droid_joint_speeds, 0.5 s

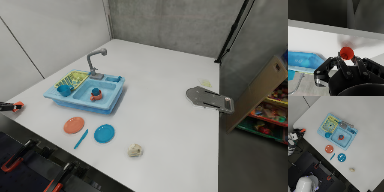R joints 119 73 -43 -121 11 177 84, 325 471 35, 68 -3 -74, -6 99 -11, 38. Camera 203 -357 563, 65 27 -71, 40 -92 1

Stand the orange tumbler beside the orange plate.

[-0.29, -0.48, 0.06, -0.24, -0.52, -0.31, -0.92, 1.00]
